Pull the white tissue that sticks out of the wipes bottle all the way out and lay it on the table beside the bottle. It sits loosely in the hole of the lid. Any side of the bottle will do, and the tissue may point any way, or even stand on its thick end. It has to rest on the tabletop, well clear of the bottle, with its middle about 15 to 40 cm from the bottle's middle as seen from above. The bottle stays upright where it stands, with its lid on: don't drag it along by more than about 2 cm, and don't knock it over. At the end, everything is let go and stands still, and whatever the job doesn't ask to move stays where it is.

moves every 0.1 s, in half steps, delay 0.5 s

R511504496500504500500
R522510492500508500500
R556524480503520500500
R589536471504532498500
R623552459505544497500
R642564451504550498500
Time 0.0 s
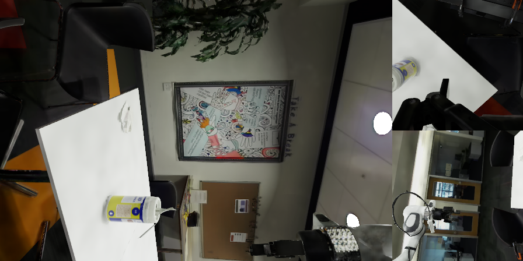C675 R618480157501599487423510563087e525419091

R653570450502554497500
R658570451502556497500
R660568455502558497500
R661568456502558497500
R661570456504558498500
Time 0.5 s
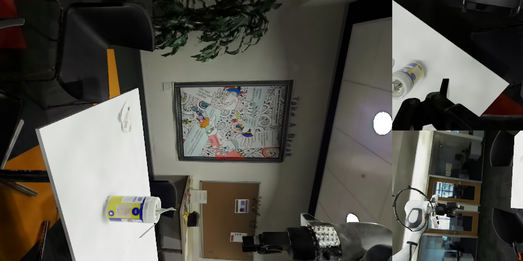C675 R632487152500599490435508576087e531417095

R661572456504558498500
R660576461506558499500
R659580462508558499500
R658584464508558499500
R658590464507558498500
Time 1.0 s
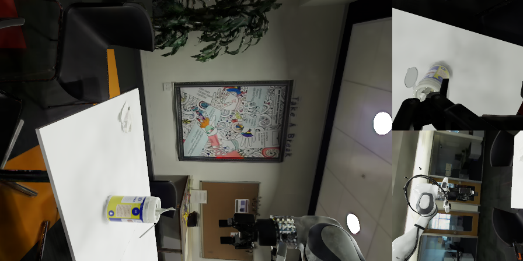C675 R658501142499600493464507593087e548414105

R648590466507556498500
R637588470506552499500
R617578477506538499500
R598566482503524500500
R574546490503514500500
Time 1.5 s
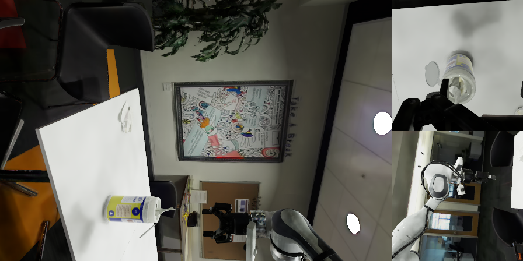C675 R684517133499600497498503600087e571417113

R555530495501510498500
R537514501501506498500
R526502503502506497500
R518496504504506498500
R513494503504506498500
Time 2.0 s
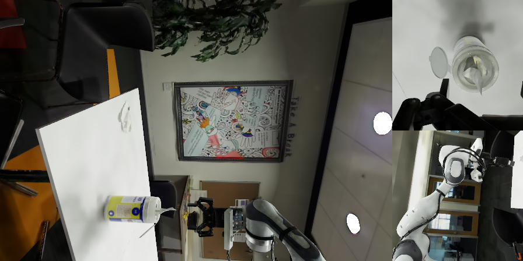C675 R702532127499600499518501598087e589425119

R512496501503506500500
R510496500
R509498502
R504500501
hold
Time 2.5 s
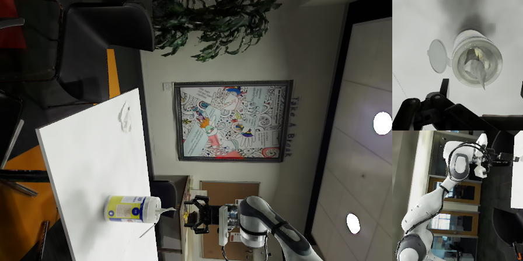C675 R705534127499600499519502598087e593428120

hold
hold
hold
R496498499
R496498499
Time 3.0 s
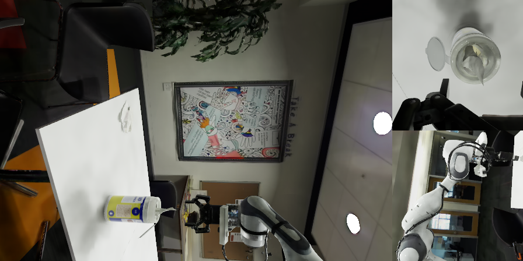C675 R707534127500600500522500598087e594428120

hold
hold
hold
hold
R506512505
R513524510
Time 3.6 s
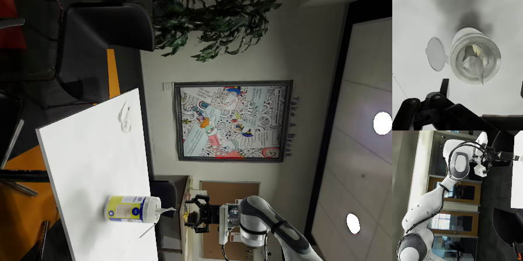C675 R707534127499600500522500598087e594429120

R516552512500498500473
R519578515501498498473
R519572512500498497477
R519570512501498496465
R517564508501498496475
R514550508502498494464
R512540507502496494473
